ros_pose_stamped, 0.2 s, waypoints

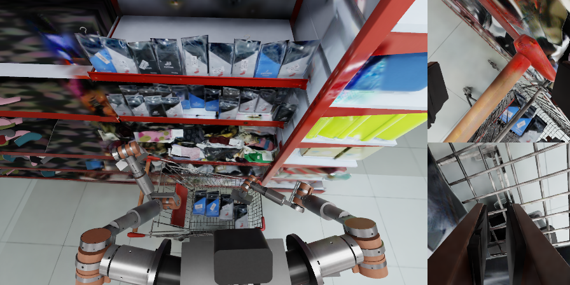R 314 -144 99, -8 1 -100, -41 -91 2, 11. L 471 457 530, 30 3 -95, 60 -78 17, 72. Camera 25 55 1538, 48 -2 -88, -4 -100 0
right_pose: {position: {x: 0.3144, y: -0.1436, z: 0.0989}, orientation: {x: 0.977, y: -0.212, z: -0.038, w: 0.002}}
right_gripper: {position: 0.0110}
left_pose: {position: {x: 0.4715, y: 0.4569, z: 0.5297}, orientation: {x: 0.932, y: 0.330, z: 0.146, w: 0.038}}
left_gripper: {position: 0.0719}

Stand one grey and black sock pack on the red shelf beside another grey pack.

right_pose: {position: {x: 0.3146, y: -0.1359, z: 0.1108}, orientation: {x: 0.974, y: -0.212, z: -0.077, w: 0.009}}
right_gripper: {position: 0.0231}
left_pose: {position: {x: 0.4715, y: 0.4568, z: 0.5297}, orientation: {x: 0.932, y: 0.330, z: 0.146, w: 0.037}}
